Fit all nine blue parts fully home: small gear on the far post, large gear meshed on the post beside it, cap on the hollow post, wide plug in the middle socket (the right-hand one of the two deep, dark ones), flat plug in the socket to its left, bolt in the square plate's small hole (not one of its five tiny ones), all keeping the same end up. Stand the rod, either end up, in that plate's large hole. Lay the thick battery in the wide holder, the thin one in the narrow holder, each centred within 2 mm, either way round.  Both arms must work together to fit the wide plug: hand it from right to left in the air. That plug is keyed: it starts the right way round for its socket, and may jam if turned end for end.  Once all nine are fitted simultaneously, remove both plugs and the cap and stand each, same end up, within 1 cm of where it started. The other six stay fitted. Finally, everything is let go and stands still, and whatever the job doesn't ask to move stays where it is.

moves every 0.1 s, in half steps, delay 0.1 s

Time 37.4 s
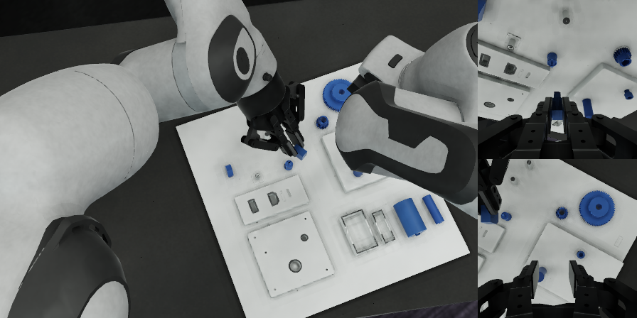C572 R551723335483598510569504572032e571587242 L520729330542583463568498573011e453611261

R547492459487544487500 L463512447500552507490
R546490456487542487500 L465512448501552506490
R545490458486540488500 L466516451503550507490
R541488460488536489500 L467516456503544507490
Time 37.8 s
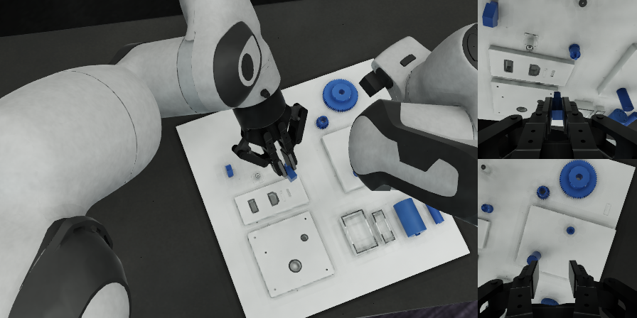C572 R557724332491599507583504556032e572587240 L517731322532583454584497554011e453611261

R535488466491530489500 L469516463502538508490
R524488471494522491500 L473510475502526508490
R522488471496518492500 L477512487502518508490
R520490473494516494500 L477514494502514508490
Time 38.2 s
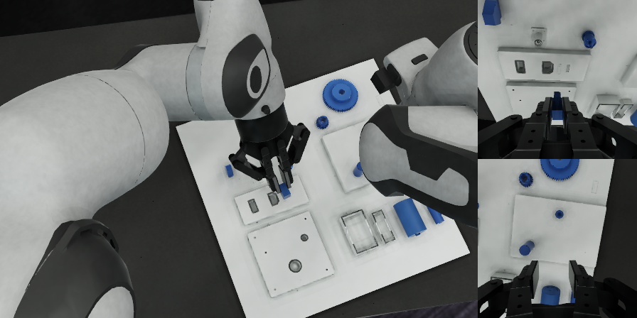C572 R561724330495600504589503546032e573586239 L515733317525583450591497542011e454611261

R523490472493516493500 L478518497502512508490
R523488472494516491500 L478522497500510507490
R524488475494516491500 L479526498500510507490
R523486477496516492500 L481528499500510507490
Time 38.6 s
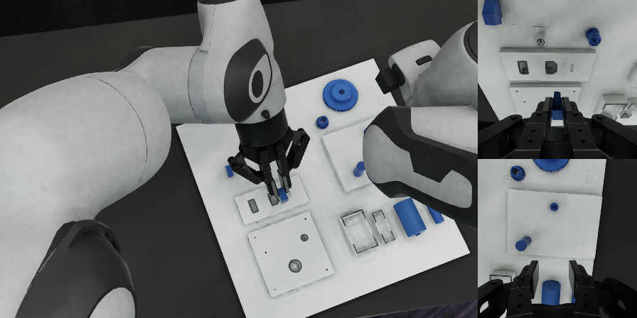C572 R563724329497600501592502540032e573586239 L514734315524583450592497539011e454611261

R519486479497512493500 L483526503502508508490
R515486481497510493500 L486524507503506507490
R512486482499506494500 L486522510503506507490
R511486483499506494500 L485520512503504507490
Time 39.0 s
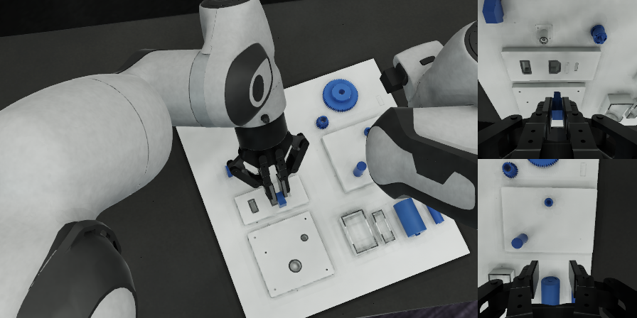C572 R564724328498600500593502537032e573586239 L514735314522583449593498537011e454611261

R511486483499504494500 L487520513503504507490
R511486483499504494500 L487520513503504507490
R507486486 L491518511
R506490487 L498514511
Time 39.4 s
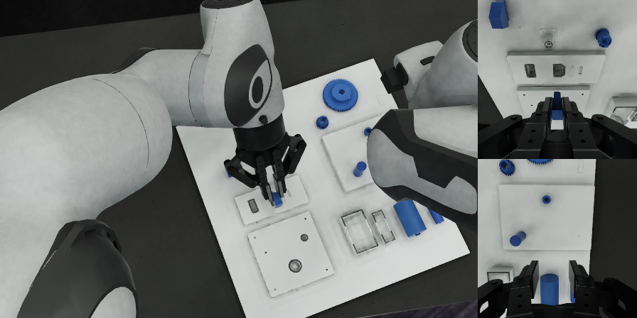C572 R564723328499600500593501536032e573586238 L512736315520584449594499535011e454611261

R502494489 L501508510
R502500494 L503504509
L503500507
R499504502 L502496504
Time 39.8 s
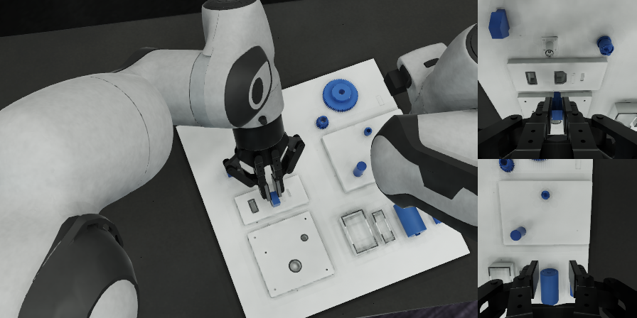C572 R565722326500600500594500535032e574586235 L512738316519584450594499535011e454613262

R499504504 L502496501
R499504504 L499496497
R499504504 L498498496
R499504504 L498498496
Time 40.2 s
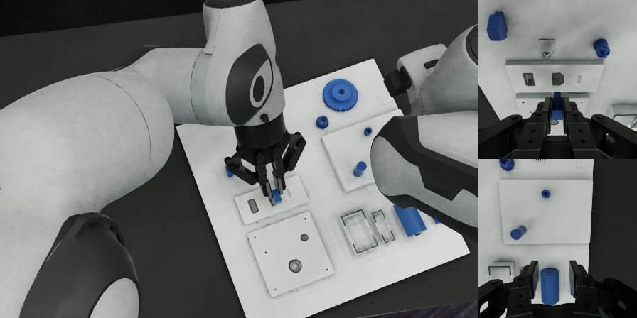C572 R565722326500600500594500535032e574586235 L512738316519584450593500536011e454613263

R499504504 L498498496
R499504504 L498498496
R499504504 L498498496
R499504504 L498498496
R499504504 L498498496
R499504504 L497500498
R499504504 L497504501
R499504504 L497506501
R499502504 L499508502
R499500504 L501508503
R499500504 L501510503
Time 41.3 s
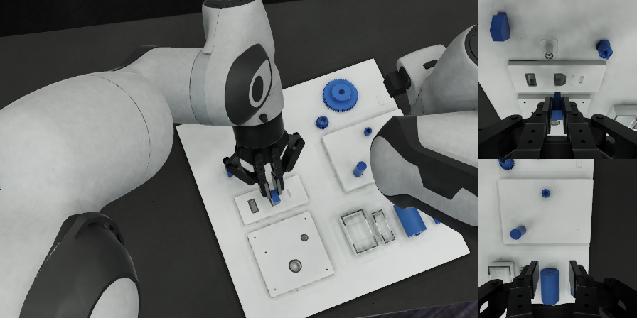C572 R565722326500600499594500535032e574586236 L512738316519584450593500536011e454613263

L502512504
L502512504
L504512505
L504512508
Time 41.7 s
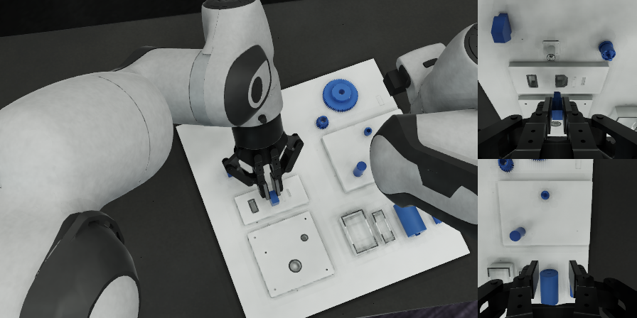C572 R565722326500600500594500535032e574586236 L511739316519584449593501536011e454613263

L506512509
L505512511
L507514512
L506514513
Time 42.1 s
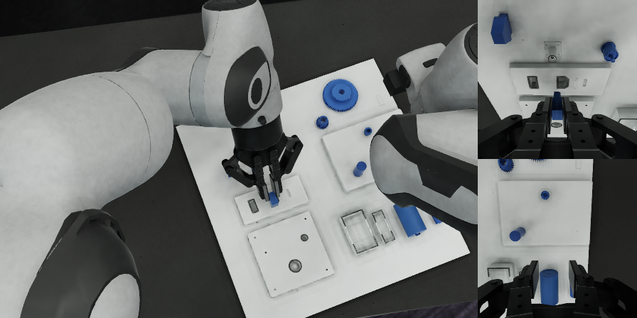C572 R565722326500600500594500535032e574586236 L511739316518584449593501535011e454614263

L507514514
L507514514
L507514514
L507514514
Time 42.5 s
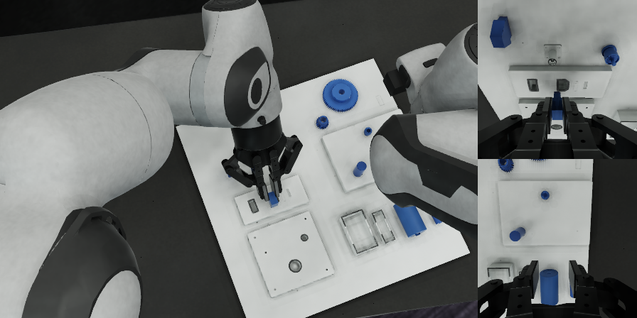C572 R565722326500600500594500535032e574586236 L511740316518584449594501535011e454615264

L507514514
L507516514
L507516514
L507516514
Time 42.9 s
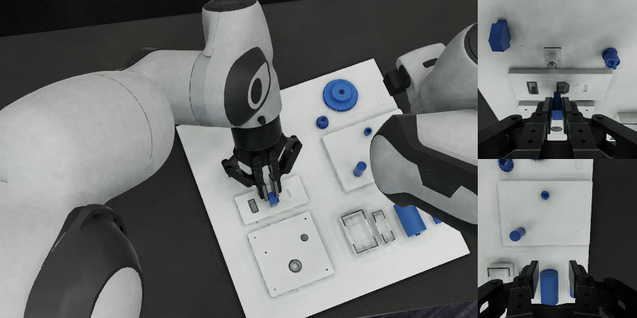C572 R565722326500600500594500535032e574586236 L511741316518584448594501535011e454615264

L507516514
L507516514
L507514514
L509512516
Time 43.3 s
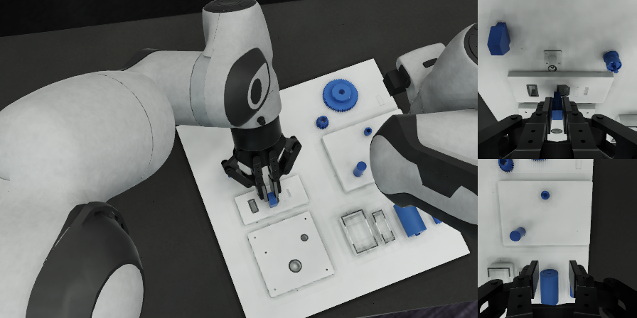C572 R565722326500600500594500535032e574586236 L511742316518584448594502535011e454616265

L510510514
L510508514
L507508512
L504506508
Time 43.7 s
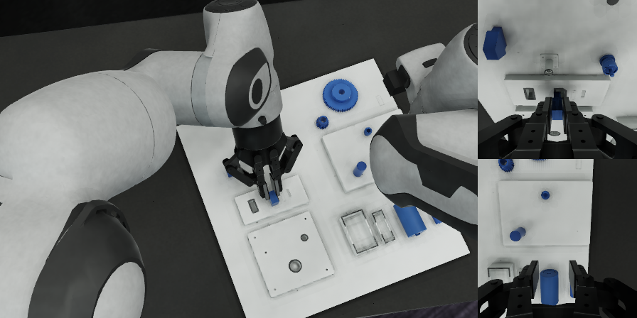C572 R565722326500600500594500535032e574586236 L512743317519584449593501536011e455617265

L501506506
L501506503
L500504500
hold
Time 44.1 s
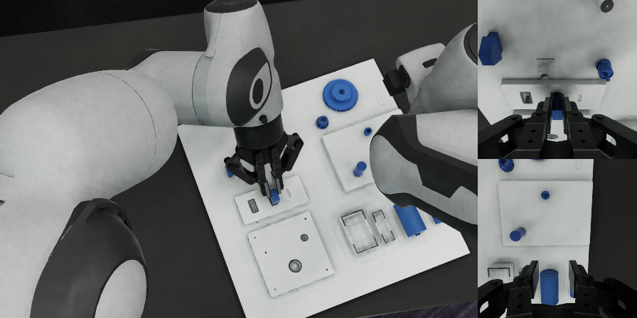C572 R565722326500600500594500535032e574586236 L512744318519584450593500536011e455617266

L498496499
L498494499
L498494499
L498494499
L498494499
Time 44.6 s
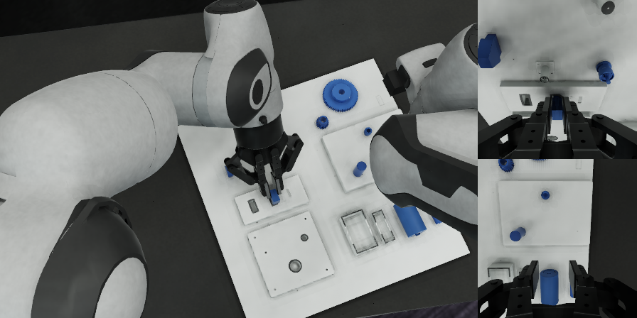C572 R565722326500600500594500535032e574586236 L512744318519584450593500536011e455618266

L498494499
L498498499
L498502499
L498506499
L498508499
L498508499
L498508499
L498508499
L498508499
L498508499
L501508498
L501506498
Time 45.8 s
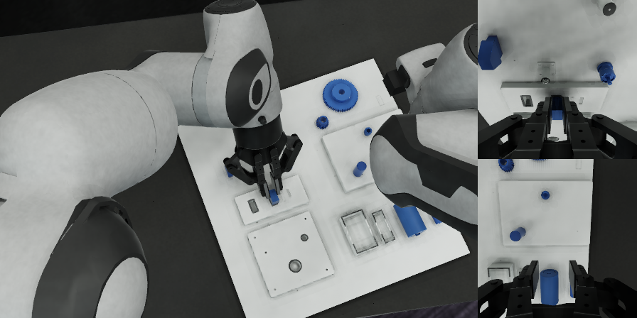C572 R565722326500600500594500535032e574586236 L512745318519584450594500535011e455618266

L501506498
hold
hold
hold
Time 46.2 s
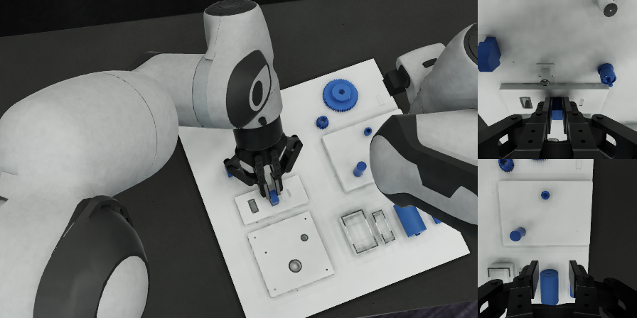C572 R565722326500600500594500535032e574586236 L512745318519584450594500535011e455618267

R500500500500500500494 L500502500500500500515
R500500500500500500494 L500502500500500500515
R500500500500500500495 L500500500500500500515
L500500500500500500507
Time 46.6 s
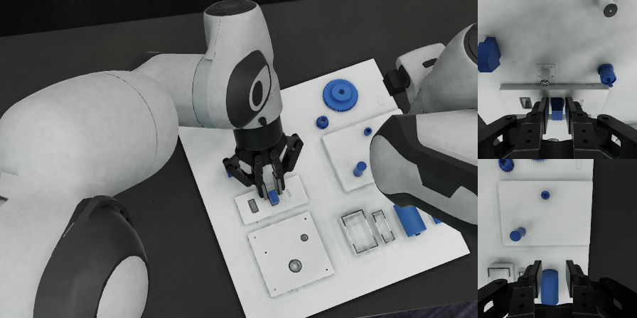C572 R565722326500600500594500535026e574586236 L512746318519584450593500535026e455618267

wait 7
L500488500
L500476500
L500466500
L500456500
L501446496
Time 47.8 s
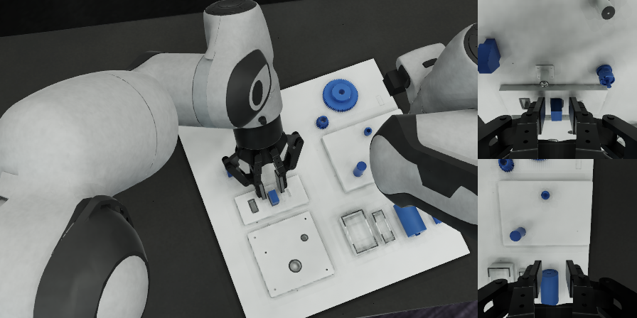C572 R565722326500600500594500535026e574586236 L512745319519585450593500536026e455618266

L500440493
L486422488
L474406485500498500500
L471412483
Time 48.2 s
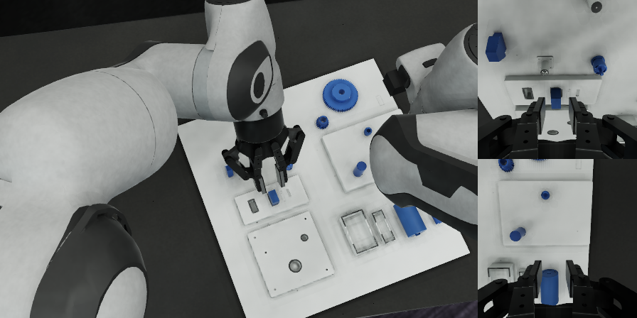C572 R565722326500600500594500535026e574586236 L511739320518585451594500534026e455615264

L449420476504496501500
L431430466506496502500
L421442460506496502500
L411452457509496501500
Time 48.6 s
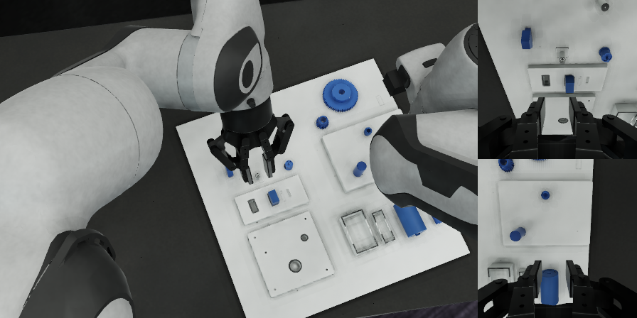C572 R565722326500600500594500535026e574586236 L505730320516588455594501534026e454608258

L406458461513496502500
L403464462515496503500
L431472466512496501500
R471506500 L432474465511496502500
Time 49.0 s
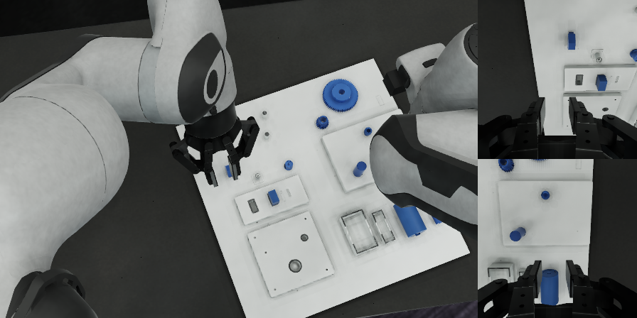C572 R565722326500600500594500535026e574586236 L491725318513591460594501534026e451601249

R441512502 L428474467513496502500
R414518503 L417474466515496503500
R427518502 L433478470511496502500
R423524504 L427474468512496503500
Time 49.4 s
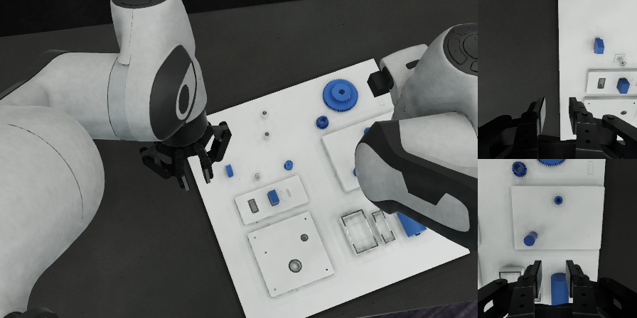C572 R558723326500600501593500535026e573586236 L480723316512593465594501534026e450596242

R422526508 L423474468515496503500
R413528512 L413474468517498504500
R431524514 L430478468512498503500
R422526516 L426476467512498503500
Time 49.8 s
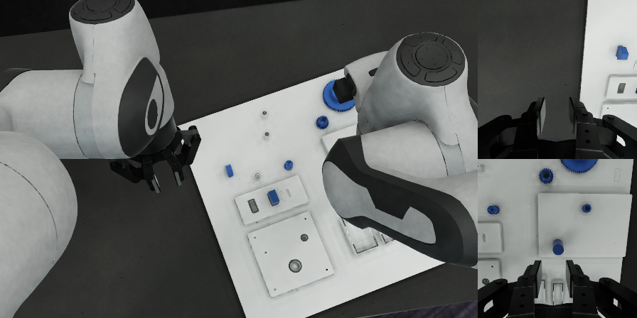C572 R546725325501600501593499536026e570587239 L468720314510596472594500534026e450592234

R417526517498504503500 L423476468514498504500
R405528516498506503500 L411474467517498507500
R423524514 L429480470513498506500
R421526515 L426478467513498506500
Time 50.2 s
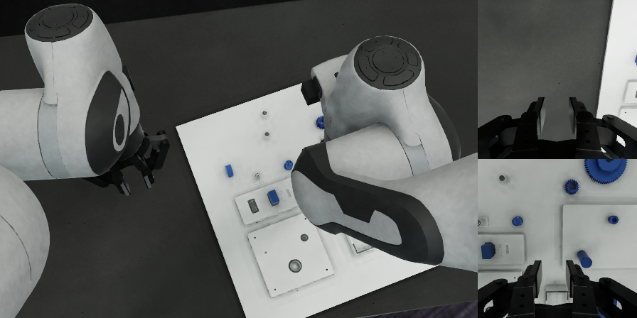C572 R536727325500600501594499535026e567587243 L459718313509597478594499534026e449590228

R415528516 L420478468514498507500
R405530516 L408476468516498508500
R421526515 L426480470513498506500
R416528514 L424478466513498506500
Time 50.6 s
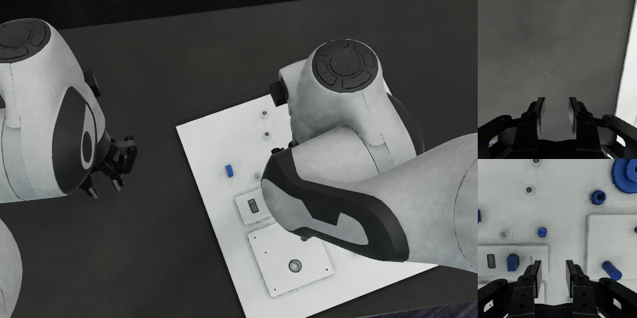C572 R524729326500600501594499535026e562589247 L446716311506599485594499534026e450588221

R413528515 L421478467513498506500
R403530515 L411478467516498508500
R423526514 L431482471512498508500
R422528513 L430482468513498506500
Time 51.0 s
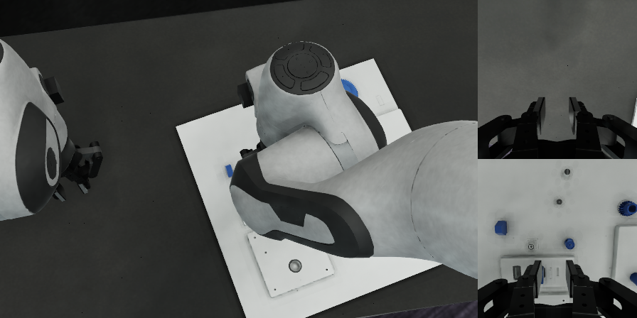C572 R514731326500600501594500534026e558591251 L436714310504600491594499534026e450586217

R428526515 L436482470511498505500
R428526515 L435482471511498505500
R432524515 L438482471510498507500
R441522513 L447484472508498506500
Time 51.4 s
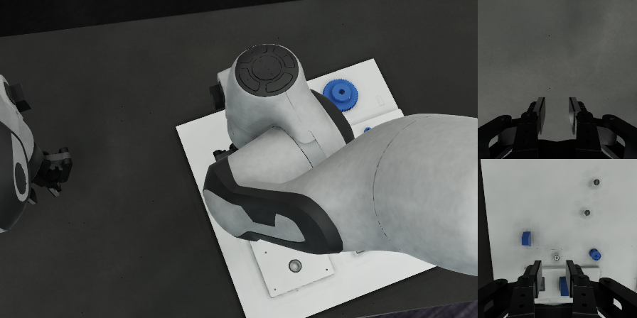C572 R503734326499600501594501534026e554594254 L426712308502600497594499534026e450586213

R459518511 L466488475507498504500
R469522511 L483492479
R476524511 L493494481
R476524511 L496496481
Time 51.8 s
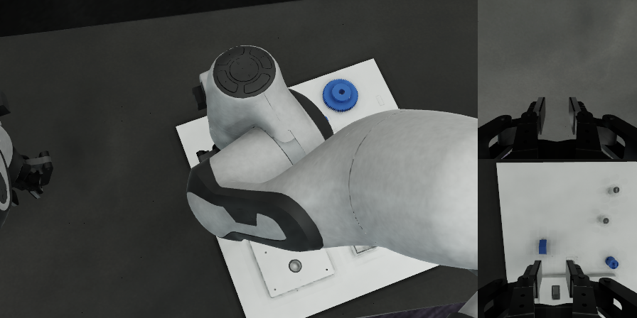C572 R499735327499600501594501534026e552595257 L422711307501600499594499535026e450585211

R474526509 L495496482
R473526508 L495496482
R473526508 L497494483
R473526508 L496494488
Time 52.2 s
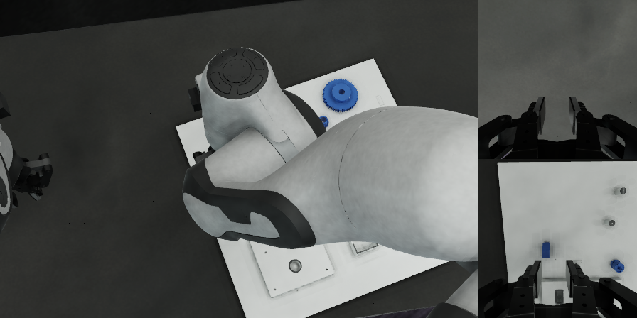C572 R498738327499600500594500534026e550597258 L422711306500600500594500535026e450585209

R477520509 L497496493
R482516509
R484512509
R486510510 L502504504
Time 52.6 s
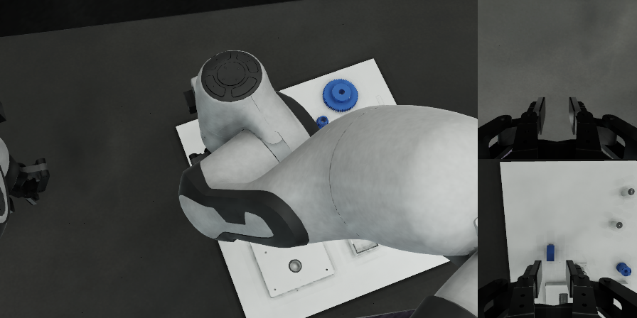C572 R496739327499600500594500534026e549597259 L421710304500600500594500535026e451585208

R486510510 L502504504
R487510508 L501504503
R494508506 L501504503
R498506503 L499504502
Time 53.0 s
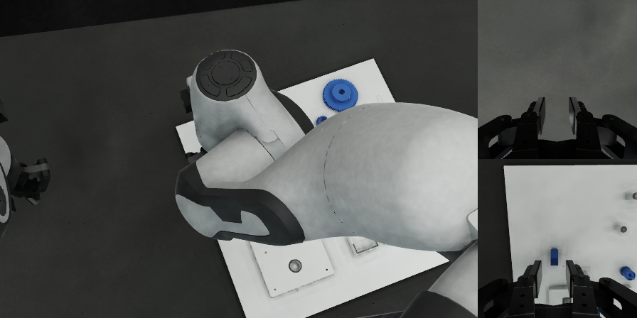C572 R495740328499600500594500534026e548598260 L421710304500600500594500535026e451585208

L499504502
R504498501 L501504503
R503496499 L501504503
R501494498 L501504503
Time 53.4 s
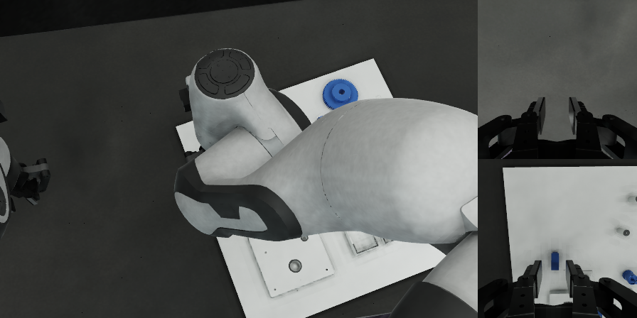C572 R495741328499600500594501534026e548599262 L421710304500600500594500535026e451585208

R502496497 L501504503
R502496497 L501504503
R502496497 L501502503
R502496497
R502496497
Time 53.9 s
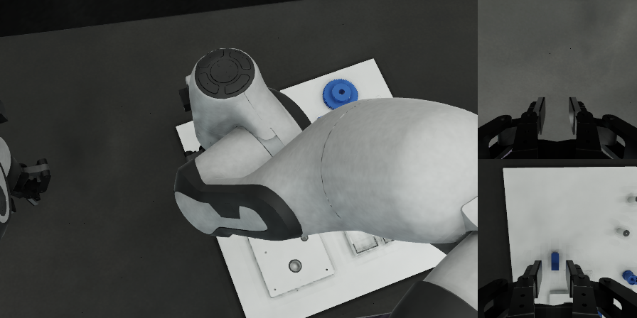C572 R494741328499600500594501534026e548599262 L421710304500600500594500535026e451585208

R502496497
R502496497 L499498504
R502504497 L499498504
R505512496
R505518496
R505524496
R504528498
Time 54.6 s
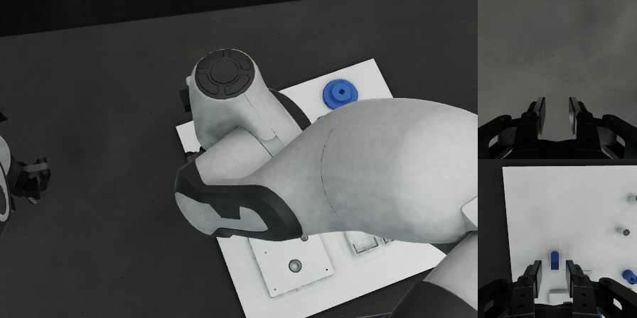C572 R495741328500600500594500534026e548599262 L421710305500600500594500535026e451585208

R500528500
R499528502
R498526503
R498524506
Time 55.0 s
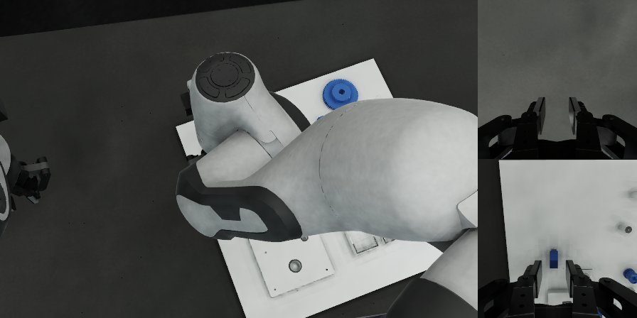C572 R495743327500600499594500534026e547600262 L421710305500600500594500535026e451585208

R498524506
R498520506
R498518506
R498518506
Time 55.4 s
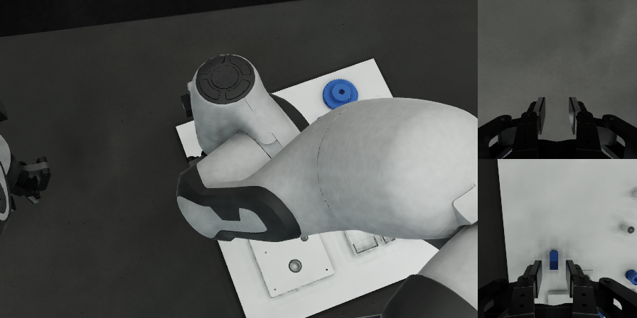C572 R495744327500600499594500534026e547600263 L421710305500600500594500535026e451585208

R497516508
R497516508
R498516506
R499512504
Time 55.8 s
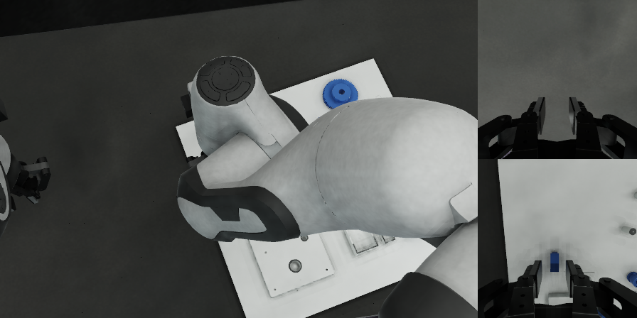C572 R495745327499600500594501534026e547601264 L421710305500600500594500535026e451585208

R499506504
R499500504
R499496504
R498494503
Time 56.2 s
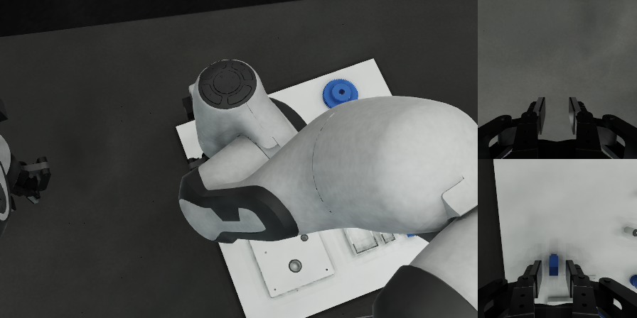C572 R495746328499600500594501534026e546601265 L421710305500600500594500535026e451585208

R499496502
hold
hold
hold
